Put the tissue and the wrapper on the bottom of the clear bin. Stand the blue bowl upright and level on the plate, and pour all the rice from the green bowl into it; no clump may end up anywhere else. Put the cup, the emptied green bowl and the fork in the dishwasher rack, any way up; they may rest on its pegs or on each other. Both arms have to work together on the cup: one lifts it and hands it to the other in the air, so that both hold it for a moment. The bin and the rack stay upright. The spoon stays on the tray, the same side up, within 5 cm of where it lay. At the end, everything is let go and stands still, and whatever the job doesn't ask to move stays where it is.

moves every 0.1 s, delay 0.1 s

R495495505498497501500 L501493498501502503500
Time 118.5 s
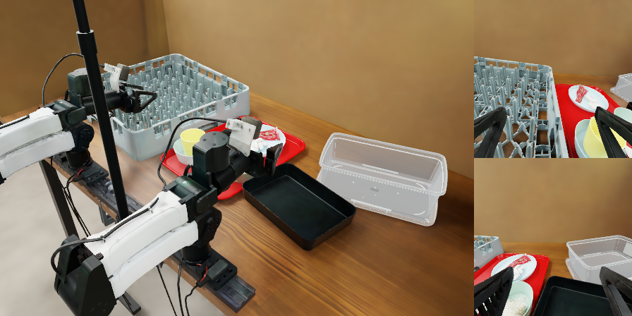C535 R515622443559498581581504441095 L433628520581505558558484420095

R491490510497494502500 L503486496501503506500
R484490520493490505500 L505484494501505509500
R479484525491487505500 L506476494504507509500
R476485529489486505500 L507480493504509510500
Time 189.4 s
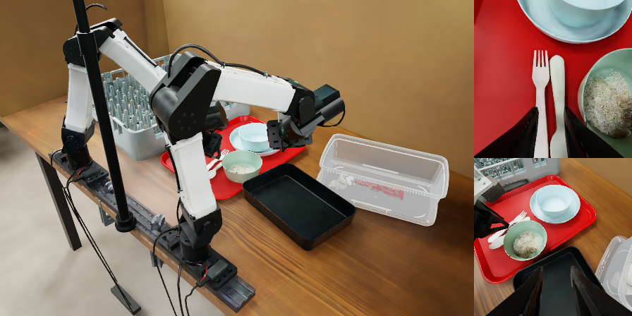C535 R526633459486568572598502518032 L483666488535584541582493444029

L491496494
L493494494
L493494495
L493494495
L493494495
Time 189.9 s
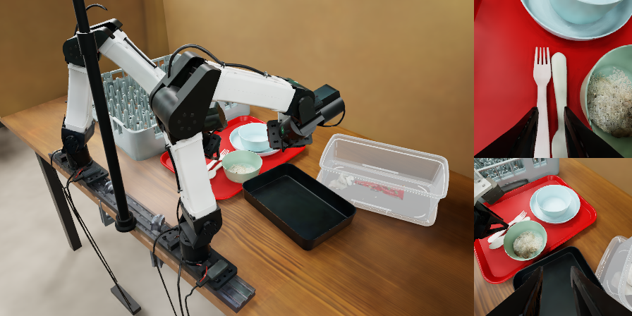C535 R526633459486568572598502518032 L482666488535584541582493444029

L494496496
L496499498
L497501499
hold
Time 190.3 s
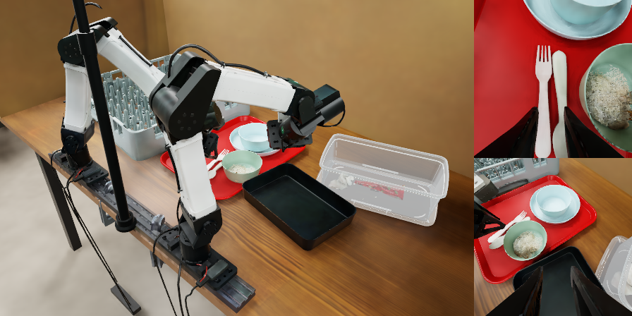C535 R526633459486568572598502518032 L481665487536584540583491444029

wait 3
L498509501500500503500
L497515503500499505500
L497517503500499505500
L495522503500499506500
L494523503501500507500
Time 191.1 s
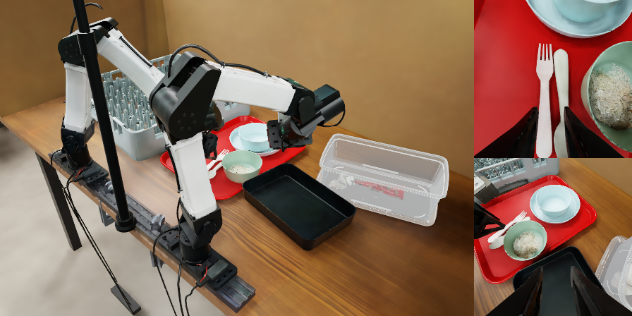C535 R526633459486568572598502518032 L480666487535584541583492444029

L494523503501500507500
L494522503501500507500
L495521503500500507500
L494521503500500507500
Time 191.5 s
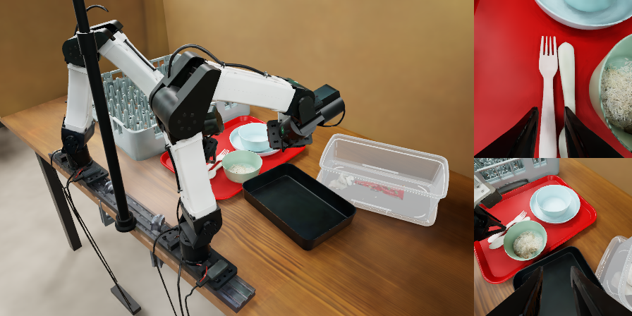C535 R526633459486568572598502518032 L479669487532585541583496444029

L495521502500500506500
L495518502501500506500
L496516502501500505500
L497513502500500504500
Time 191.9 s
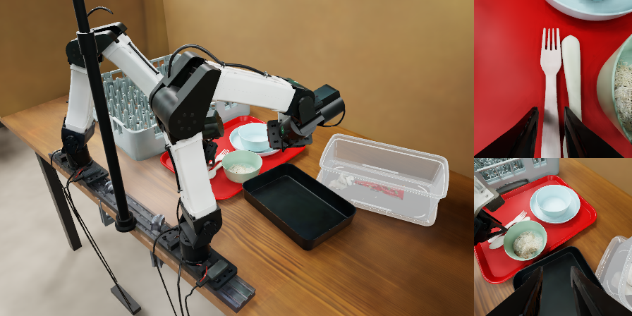C535 R526633459486568572598502518032 L478672487530586541583498444029

L497512503500500504500
L497512502500500504500
L497512502500500504500
L498509501
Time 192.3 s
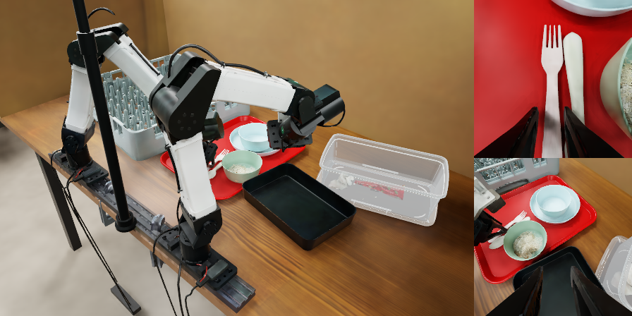C535 R526633459486568572598502518032 L478674487528587541583500444029

L500504501
L501502501
L501501501
L501502501500500500495
L501501501500500500495
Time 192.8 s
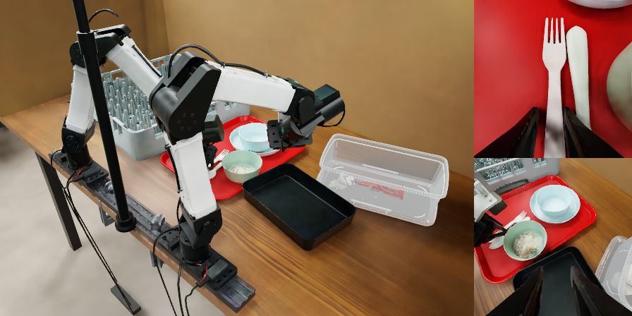C535 R526633459486568572598502518032 L478674487528587541583500444028

L500501501500500500492
L500501501500500501492
L500501501500500501492
L499501501500500501492
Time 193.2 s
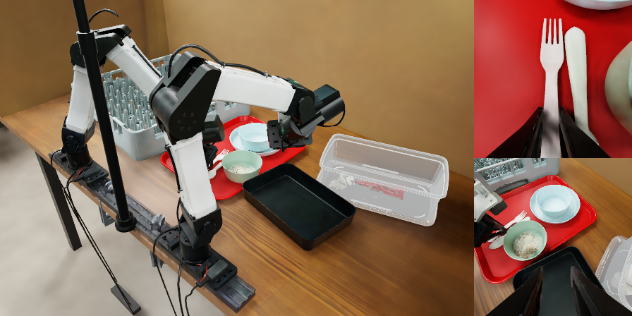C535 R526633459486568572598502518032 L478674487528587541583500444017

L499501501500500501493
L499501501500500501495
L499501501500500500495
L500501500500500500506
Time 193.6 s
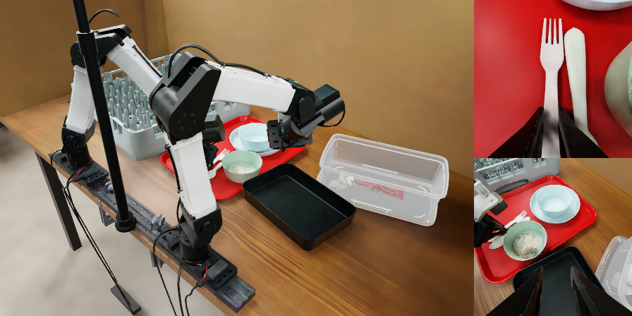C535 R526633459486568572598502518032 L478674487528587541583500444017

L498501500
L498501500
hold
R501499503500499499500 L503486500500500498500
R502498506 L506472499500500496500
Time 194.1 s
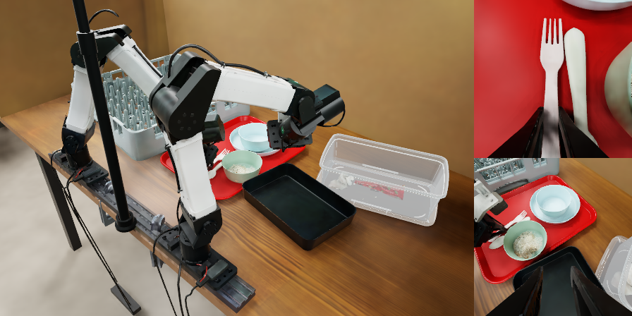C535 R526633459486568572598502518032 L478674487528587541583500444017

R503497508500498498500 L512458499499500493500
R503499509499497498500 L514444499499500489500
R501500510499496498500 L516433501499500486500
R499502510498496498500 L514430502499500486500
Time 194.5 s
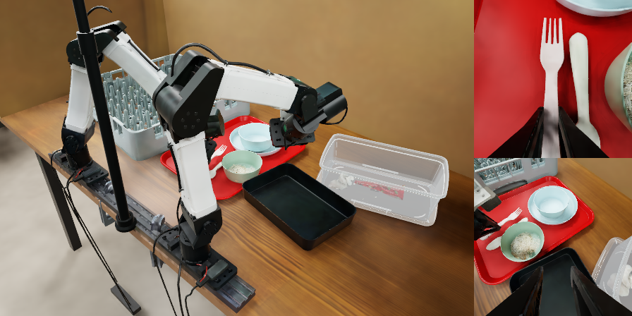C535 R528632460486569571598501519032 L477666488526587541583501444017

R498502507498497498500 L512447502499501489500
R496507509497495499500 L498461506498501493500
R494512511495494500500 L483470512498502498500
R494512510496494500500 L485473510499502498500
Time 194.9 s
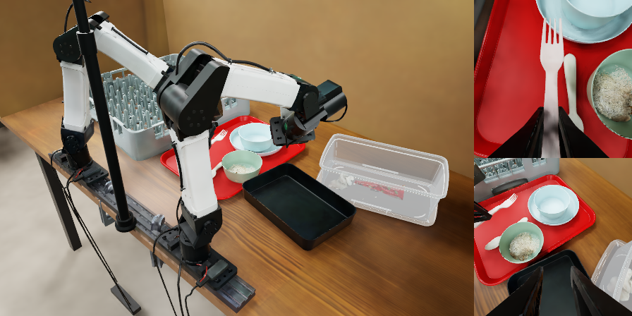C535 R528634463483570569598502522032 L475656491527588539583499445017

R493513510495494500500 L482473512498503498500
R493514512495493500500 L478475513498504500500
R492517514494492501500 L473471518497504500500
R492519514493492501500 L474469518497505499500
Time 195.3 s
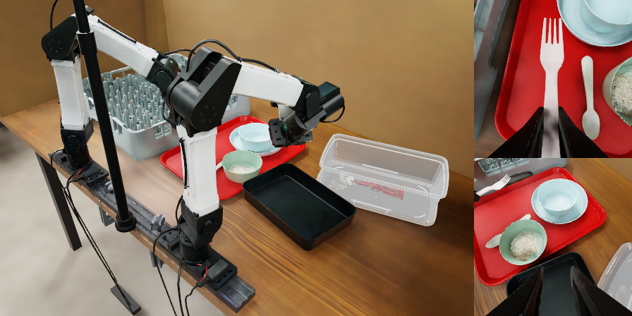C535 R526639466478573564596506527032 L467651497523590537583501444017

R492517514493492500500 L475469519497505499500
R492517514493491500500 L474471519497506500500
R493517514493491500500 L475471520497507499500
R493518514494491499500 L477470521497507498500
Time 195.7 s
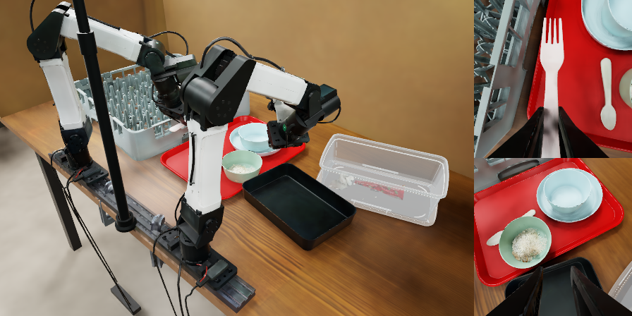C535 R524644470472577557594510532032 L459645504520592533582502444017

R492518514494492499500 L479470523497508498500
R491517513494492500500 L481470525498508497500
R491518512495493500500 L483472527498509496500
R491519511496494500500 L482474527498509496500
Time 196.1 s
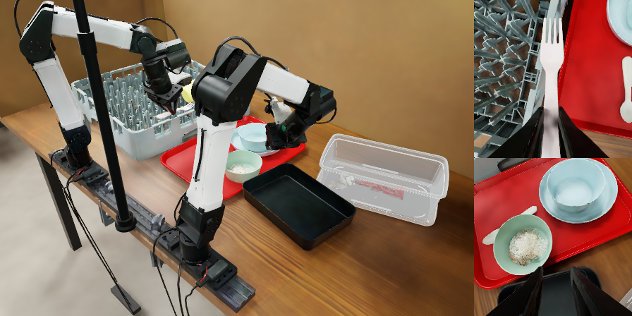C535 R523650474467580550591514539032 L448640515516595527581503442017

R492513507497495500500 L491478516500508496500
R493512509498496499500 L490482516500509497500
R493513512499496498500 L486486520499508498500
R493511510499496499500 L489486518500506498500
